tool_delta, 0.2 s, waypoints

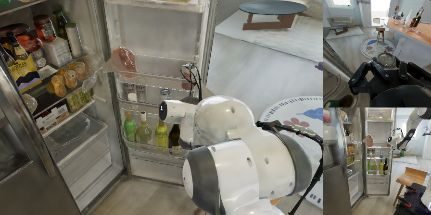R 278 718 760, 80 43 42, 48 -3 -88, 67. Camera 1781, 0 67 74, 100 0 0

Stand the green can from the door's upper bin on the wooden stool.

R463544565498503504460
